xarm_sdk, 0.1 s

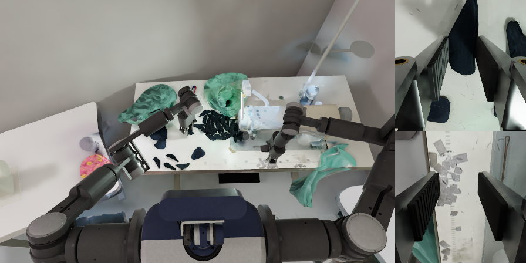R 379 -309 91, 10 -1 -99, 99 -1 10, 35. L 537 51 42, 0 0 -100, 74 -67 0, 25. Camera -44 3 1221, 44 0 -90, -2 -100 -2
right.set_servo_cartesian([378.8, -309.4, 90.8, 174.1, 0.4, 89.1])
right.set_gripper_position(402)
left.set_servo_cartesian([537.4, 51.2, 42.4, -180.0, -0.3, 47.8])
left.set_gripper_position(279)

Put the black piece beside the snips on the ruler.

right.set_servo_cartesian([379.0, -309.4, 90.9, 174.1, 0.4, 89.1])
right.set_gripper_position(415)
left.set_servo_cartesian([518.6, 63.9, 38.9, -179.2, -0.3, 42.9])
left.set_gripper_position(242)
